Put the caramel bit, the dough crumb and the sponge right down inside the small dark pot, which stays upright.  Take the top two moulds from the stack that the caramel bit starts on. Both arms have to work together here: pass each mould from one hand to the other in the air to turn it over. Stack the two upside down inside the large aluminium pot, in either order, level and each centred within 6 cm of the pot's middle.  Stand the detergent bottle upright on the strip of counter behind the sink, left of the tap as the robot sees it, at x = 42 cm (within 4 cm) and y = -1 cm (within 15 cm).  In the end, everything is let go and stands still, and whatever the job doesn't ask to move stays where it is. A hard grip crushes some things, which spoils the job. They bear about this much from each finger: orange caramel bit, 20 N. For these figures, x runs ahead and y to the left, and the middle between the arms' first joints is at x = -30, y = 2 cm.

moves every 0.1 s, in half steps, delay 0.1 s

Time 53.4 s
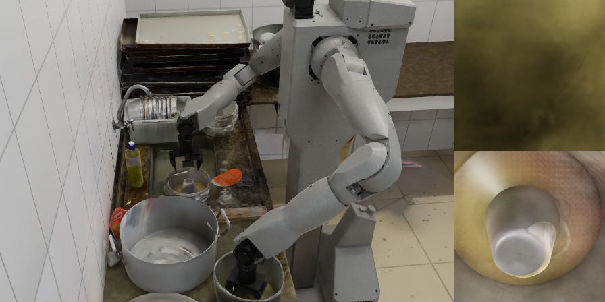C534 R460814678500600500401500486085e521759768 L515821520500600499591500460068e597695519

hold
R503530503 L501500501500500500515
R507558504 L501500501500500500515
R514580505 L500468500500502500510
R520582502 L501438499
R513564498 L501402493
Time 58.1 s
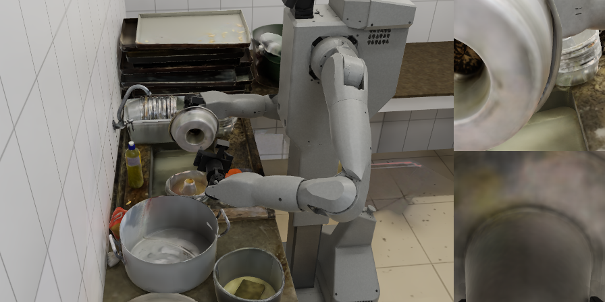C534 R470757661511501401403480489058e565782749 L487762641490501600594532509081e581732533

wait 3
L496492527501500499500
L494484555
L493482574
L495482578504502501500
L494490561
L498494548
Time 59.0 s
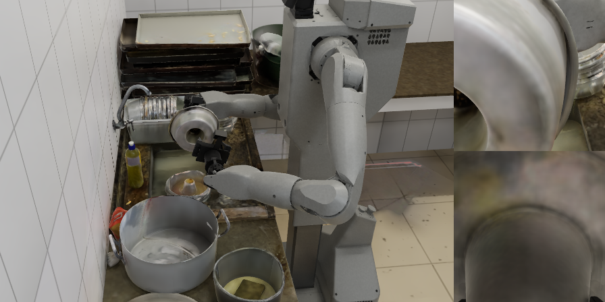C534 R470757661511501401403480489058e565782748 L485759654490500599595531510081e578739537

L497498535
L496496530
L498496523
L499498516
L500500508500500500460
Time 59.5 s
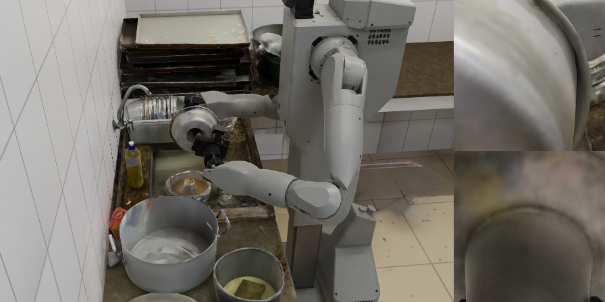C534 R470757661511501401403480489058e565782748 L484759661490500599595531510081e575743541

L500498503500500500460e503508506
L501500501499500501460
L504502501500502500460
L504502501500502500460
L504500501500502500460
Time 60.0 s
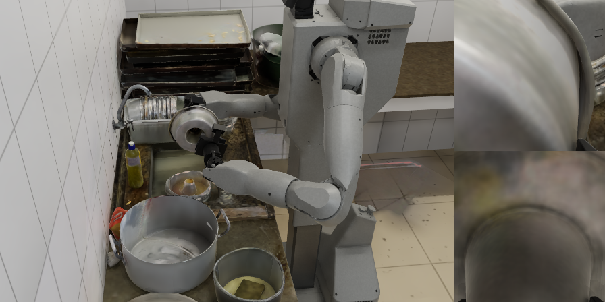C534 R471757661511501401403479489058e565782748 L484759662489500599595531510050e575744542

hold
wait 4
R500500500500500500529
R500500500500500500529
R496502533501500501524 L504500470
R492506564501500501505 L500496439
